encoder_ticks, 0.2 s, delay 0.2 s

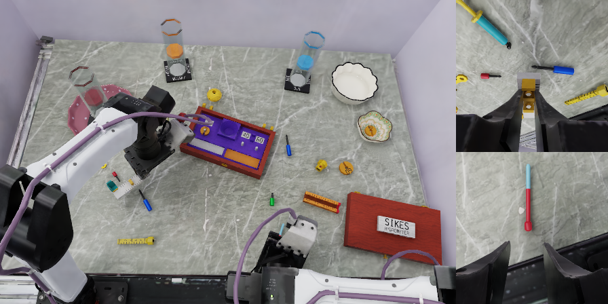R joints 85 80 47 -69 38 109, 92 -137 69, 60 -22 -77, -34 -94 0, 36. L joints -24 106 81 -66 0 23, 286 189 81, 0 0 -100, -74 -67 0, 13. Camera 11 12 851, 40 -4 -92, 1 -100 5
3017,2955,2580,1259,2478,3290,36,1771,3254,2975,1298,2050,2312,13

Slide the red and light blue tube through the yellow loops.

3006,2965,2553,1309,2481,3275,30,1771,3254,2975,1298,2050,2312,0
